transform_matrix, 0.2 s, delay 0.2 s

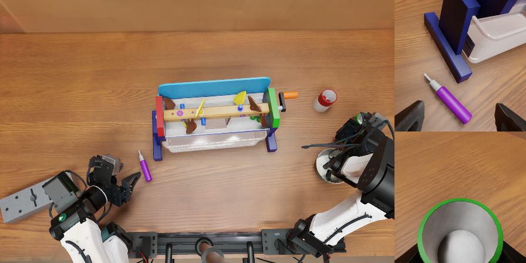R 350 -498 51, 73 -51 -45, -58 -81 -2, 51. L 194 227 123, 66 -50 -56, -45 -86 24, 59. Camera 29 40 917, 33 -1 -94, -2 -100 1
right matrix: 0.354 -0.580 0.733 0.350 -0.277 -0.814 -0.511 -0.498 0.893 -0.023 -0.449 0.051; gripper: 0.051
left matrix: 0.602 -0.455 0.657 0.194 -0.099 -0.858 -0.503 0.227 0.793 0.238 -0.562 0.123; gripper: 0.059

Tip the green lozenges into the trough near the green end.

right matrix: 0.356 -0.594 0.722 0.351 -0.266 -0.805 -0.531 -0.501 0.896 -0.003 -0.444 0.053; gripper: 0.039
left matrix: 0.601 -0.455 0.657 0.195 -0.099 -0.858 -0.503 0.227 0.793 0.238 -0.561 0.123; gripper: 0.060
